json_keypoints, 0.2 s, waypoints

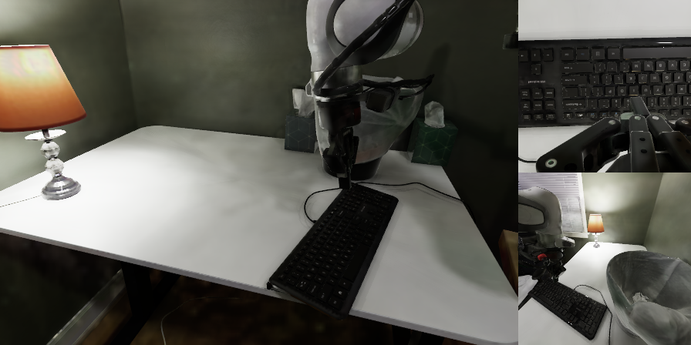R 429 -64 140, -21 5 -98, 10 99 3, 0. Camera 321 500 420, 42 -80 -43, -88 -47 1
{"arm": {"points": [454.3, -69.3, 257.6, 427.8, -73.8, 140.2, 429.7, -53.9, 140.7]}}

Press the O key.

{"arm": {"points": [450.7, -63.4, 190.8, 425.2, -71.4, 73.4, 426.5, -51.5, 73.5]}}
